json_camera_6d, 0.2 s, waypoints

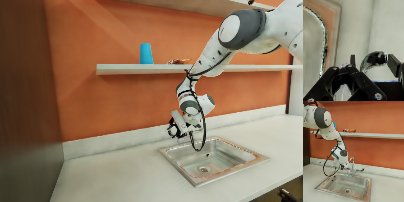R 126 205 948, -51 62 59, -42 -78 46, 54. Camera 421, -5 -99 -13
{"arm": {"position": [0.126, 0.205, 0.948], "rotation": [-0.752, 0.009, -0.659, -0.416, -0.783, 0.463], "gripper": 0.054}}

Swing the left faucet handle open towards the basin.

{"arm": {"position": [0.130, 0.219, 0.951], "rotation": [-0.711, 0.131, -0.691, -0.508, -0.776, 0.375], "gripper": 0.054}}
